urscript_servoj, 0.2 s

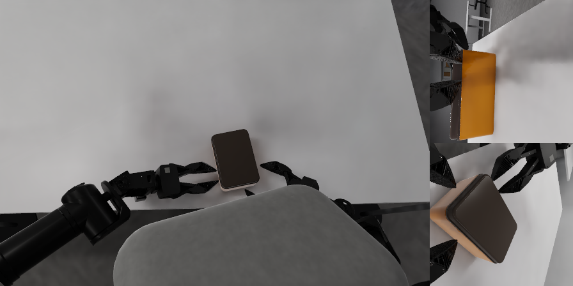R joints 34 -19 3 -118 6 9 44, 293 -99 53, 50 71 -50, 82 -58 0, 81. L joints -9 53 -53 -105 -155 2 28, 296 14 71, 16 -89 -43, 98 18 0, 25. Camera 145 15 885, 29 -1 -96, -3 -100 0
servoj([0.5885, -0.3382, 0.0457, -2.0513, 0.1072, 0.1500, 0.7630]) # right
rq_move(31) # right
servoj([-0.1624, 0.9319, -0.9276, -1.8411, -2.7137, 0.0346, 0.4909]) # left
rq_move(185) # left

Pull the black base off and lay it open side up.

servoj([0.5776, -0.3307, 0.0629, -2.0524, 0.1178, 0.1607, 0.7570]) # right
rq_move(33) # right
servoj([-0.1723, 0.9154, -0.9314, -1.8478, -2.7180, 0.0132, 0.4867]) # left
rq_move(186) # left
